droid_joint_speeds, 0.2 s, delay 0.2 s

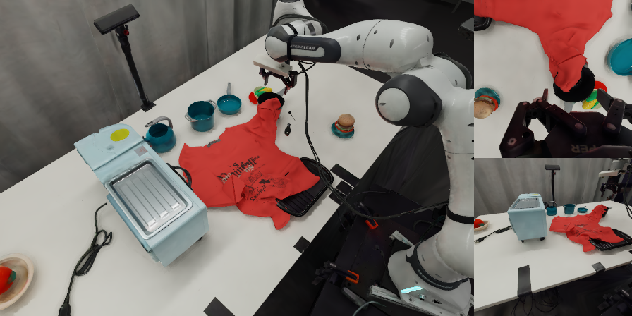R joints -31 47 7 -64 -6 111 65, 685 -337 170, -1 0 -100, 100 2 -1, 88. Camera 334 481 893, 32 -50 -81, -83 -56 2

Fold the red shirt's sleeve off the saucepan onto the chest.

[0.00, 0.12, -0.01, -0.04, -0.01, 0.16, 0.00, 0.00]
